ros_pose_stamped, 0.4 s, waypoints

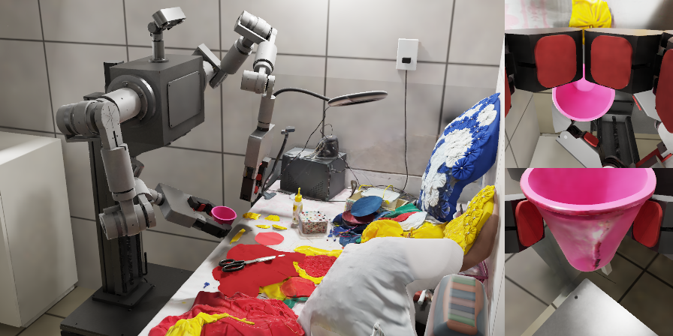R 170 119 -43, 52 68 -52, 67 -70 -25, 59. L 283 110 63, -18 2 -98, -2 -100 -2, 1. Camera 939 -1679 890, -32 88 -34, 94 34 0
right_pose: {position: {x: 0.1700, y: 0.1190, z: -0.0428}, orientation: {x: -0.830, y: -0.265, z: -0.404, w: 0.280}}
right_gripper: {position: 0.0594}
left_pose: {position: {x: 0.2830, y: 0.1100, z: 0.0633}, orientation: {x: -0.996, y: 0.007, z: 0.089, w: 0.009}}
left_gripper: {position: 0.0012}

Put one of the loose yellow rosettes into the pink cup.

right_pose: {position: {x: 0.1696, y: 0.1224, z: -0.0393}, orientation: {x: -0.828, y: -0.265, z: -0.405, w: 0.282}}
right_gripper: {position: 0.0495}
left_pose: {position: {x: 0.2767, y: 0.1108, z: 0.0569}, orientation: {x: -0.996, y: 0.007, z: 0.090, w: 0.009}}
left_gripper: {position: 0.0000}
